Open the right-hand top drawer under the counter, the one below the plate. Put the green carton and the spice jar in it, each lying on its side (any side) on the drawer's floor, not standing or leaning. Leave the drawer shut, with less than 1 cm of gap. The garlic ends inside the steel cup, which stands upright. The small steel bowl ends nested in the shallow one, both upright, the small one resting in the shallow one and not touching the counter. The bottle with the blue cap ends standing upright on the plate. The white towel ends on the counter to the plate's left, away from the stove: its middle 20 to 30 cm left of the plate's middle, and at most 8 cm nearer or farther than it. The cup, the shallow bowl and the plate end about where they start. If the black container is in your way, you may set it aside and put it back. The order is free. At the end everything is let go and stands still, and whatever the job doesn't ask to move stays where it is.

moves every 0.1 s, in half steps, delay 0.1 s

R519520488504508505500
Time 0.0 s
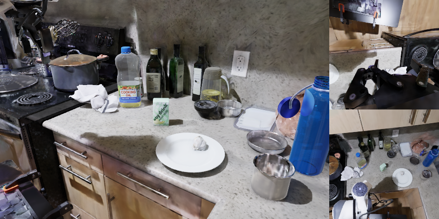C525 R405544429487597520419478554088e351476312

R537538475508518510500
R555554465512526515500
R562562461515530518493
R561562459518530519493
R557560460520528518494
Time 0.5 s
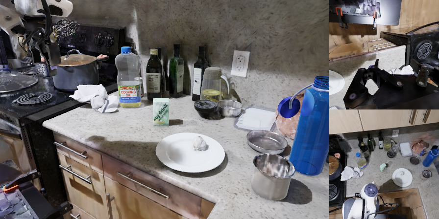C525 R414554423483595525430470565081e351476312

R558558462522528517500
R557558465522528517500
R560558466520530518500
R562560467519530516492
R564562466517530517492
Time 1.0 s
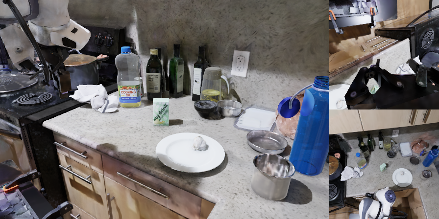C525 R425565414478590539448456573079e351475314

R564564466517528517494
R566564466517528517500
R568566465517530517500
R569566462515530518500
R571568461515530518493
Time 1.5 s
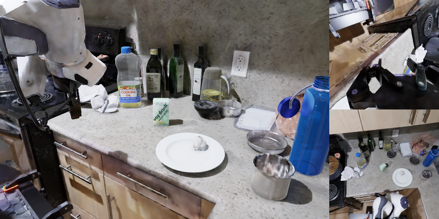C525 R436576408477582552468443576072e358471318

R573568461515530518493
R576566459513530516494e596464563
R580564462513528516500e608466572
R583566461510528515500
R585568460510526515500
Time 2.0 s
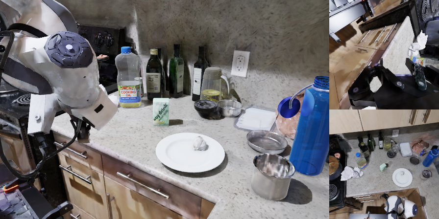C525 R446587400479573565491432573065e372466327

R586572457508526516492
R586572457508526516492
R586572456508526516494
R585574454508524516500
R586576451506524515500
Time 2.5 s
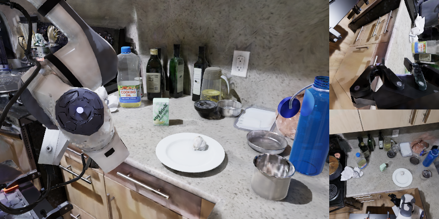C525 R458598393486563576514425565057e393465344

R586580451506522515500
R584588456507522512492
R580594462510522509492
R566588472510520505494
R559590486514518497493
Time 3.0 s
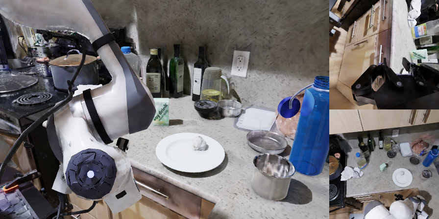C525 R471611386495557582530423556049e416474368

R554582500517518489493
R548574507518516485494
R535552506513510489500
R531542507512508487492
R530532512511508485492
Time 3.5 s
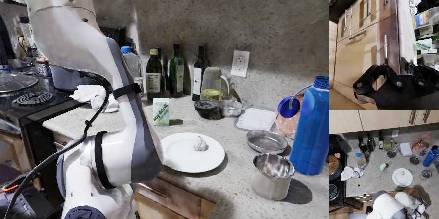C525 R476624386506550586531417546041e431487374

R531528514511508485493
R527528513510508487500
R523524510510506487500
R523520508508506488500
R523518508508504488500
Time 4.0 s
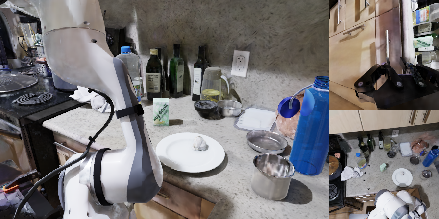C525 R479628389512545588528413541034e436493375

R523516508508506488500
R521516509508506488500
R517512506507504491500
R517508504504502494500
R516502502504502494500
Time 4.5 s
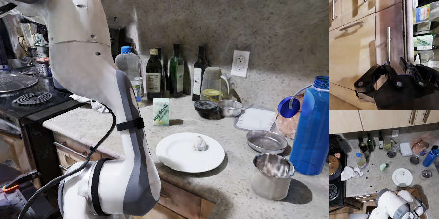C525 R479631389516542589525411538034e439496375

R518498502502502495500
R516498502503502497500
R514498503
R512498502
R507500502
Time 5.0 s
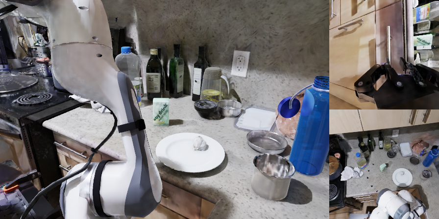C525 R481631390517542589524410537034e439497375

hold
hold
hold
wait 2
R502512516
R504526533
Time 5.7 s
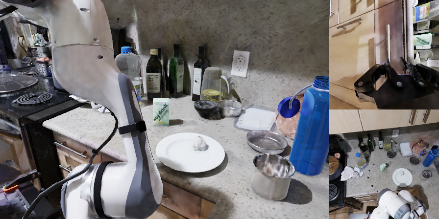C525 R482631390517541590524410536034e440498375

R504536543
R503540542
R504538531
R502532523
R503528518
